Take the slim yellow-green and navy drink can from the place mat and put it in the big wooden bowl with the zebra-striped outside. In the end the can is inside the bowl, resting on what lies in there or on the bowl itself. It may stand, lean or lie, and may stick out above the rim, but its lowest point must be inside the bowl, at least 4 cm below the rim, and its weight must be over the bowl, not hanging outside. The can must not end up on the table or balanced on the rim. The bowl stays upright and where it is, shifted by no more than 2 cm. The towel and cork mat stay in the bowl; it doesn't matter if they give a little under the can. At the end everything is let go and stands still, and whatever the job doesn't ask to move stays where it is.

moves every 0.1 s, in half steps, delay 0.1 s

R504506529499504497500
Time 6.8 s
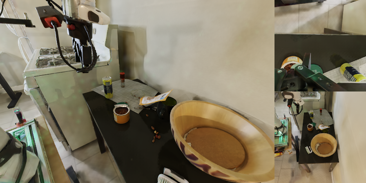C533 R446546350478597505441482578088e386450258

R508510559498506496500
R512514578497508493500
R513516596496512495500
R515516607496514495500
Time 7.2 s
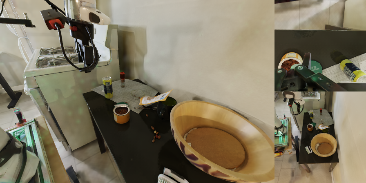C533 R447548355482598505441485580088e388448261

R516516605496514495500
R516516608495516494500
R518518609496518492500
R519518604496518492500
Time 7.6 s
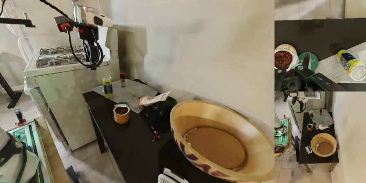C533 R448551368486599504446489583088e394445271

R522522602494518491500
R525526602493518488500
R527526596493518488500
R527532596493518488500
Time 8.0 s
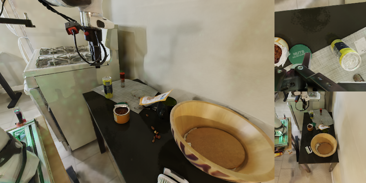C533 R449554382491600504453493588088e401444282

R528534594494516491500
R529534590494516491500
R526526568497512493500
R525528556496510495500
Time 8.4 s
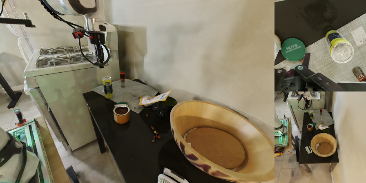C533 R451559393496600501459497591088e408444292

R523528545498508496500
R520526538499508494500
R518524534499506494500
R517520528501506496500
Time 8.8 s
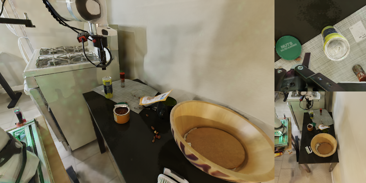C533 R452564399497600500462499592088e413445298

R516516526501504496500
R515514525
R514514522501504496500
R513514523499504497500
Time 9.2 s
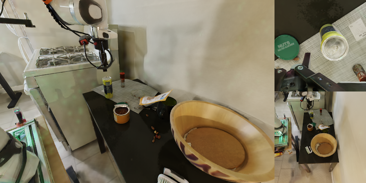C533 R453567401498600500463500593088e415446301

R513510521
R512506518
R512502515
R513498513
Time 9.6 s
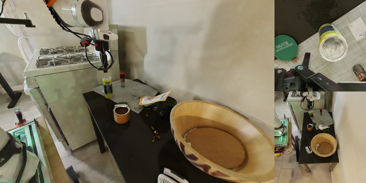C533 R453568402498600499463500593088e416447303

R511496512
R511496512
R509498508
R507500504
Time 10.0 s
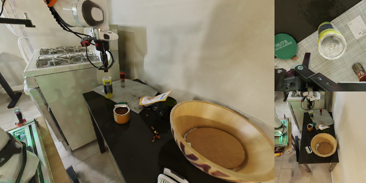C533 R454568403499600500464500593088e417447304

R505502503
hold
hold
hold
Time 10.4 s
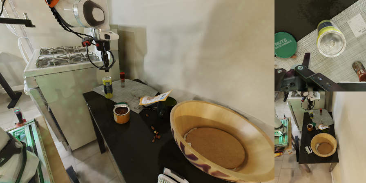C533 R455568404499600500464500593088e418447304

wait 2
R499528494
R501558491
R501578488
R500586486
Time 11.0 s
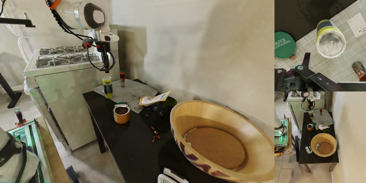C533 R455572404500600500464500593088e419448306

R499578487
R501564488
R502550489
R502540489
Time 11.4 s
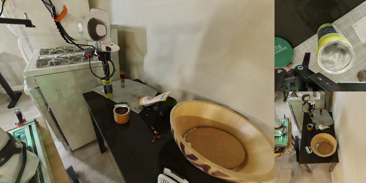C533 R454583403499600500464500593088e423450311

R502532489
R502526489
R502518487
R502518487
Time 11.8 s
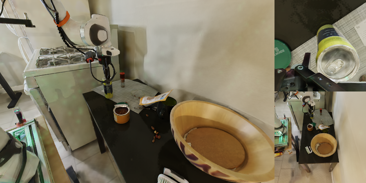C533 R454587404499600500464500593088e425452313

R502520487
R502522487
R501520488
R501514488
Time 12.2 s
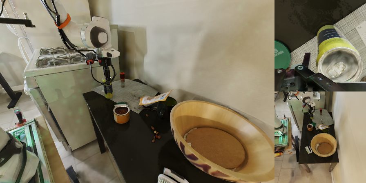C533 R455590404499600500464500593088e426452314

R501510488
R501506488
R501504488
R500502490
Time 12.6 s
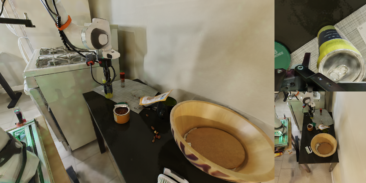C533 R455591403499600500464500593088e427453315

R497500493
R496498495
R498496496
R499494497
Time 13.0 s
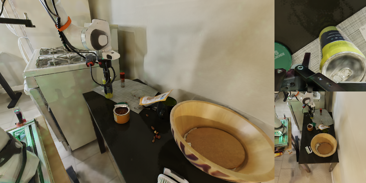C533 R455592402499600500464500593088e427453315

R501494498
R502494497
R499494497
R499496497
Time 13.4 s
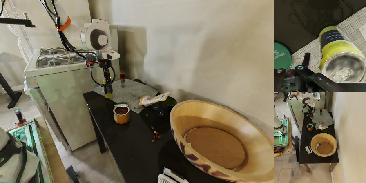C533 R455591402499600500464500593088e426453315

hold
hold
hold
hold
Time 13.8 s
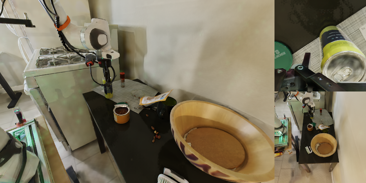C533 R455591402500600500464500593088e426452314

hold
R500498500500500500460
R500496500500500500460
R500496500500500500460
R500496500500500500460
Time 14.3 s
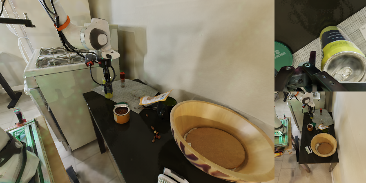C533 R455591402500600500464500593069e426452314

R498496499500500500460
R498498499500500500460
R498498499500500500460
R500454500500500500460
